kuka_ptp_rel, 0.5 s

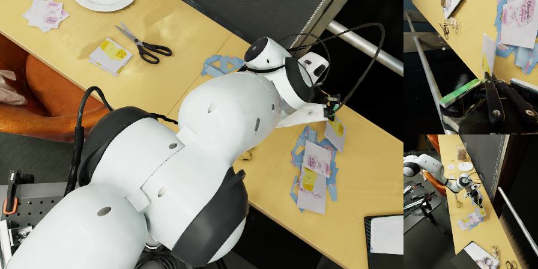R joints -40 60 -10 -70 -70 138 25, 485 -690 108, -21 -80 -56, 15 54 -83, 3. Camera 156 -197 852, 34 -16 -93, -5 -99 15

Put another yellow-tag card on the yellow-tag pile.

PTP_REL {A1 -0.25, A2 -0.27, A3 0.43, A4 -0.28, A5 -0.44, A6 -0.23, A7 0.20}
GRIP(0.0)
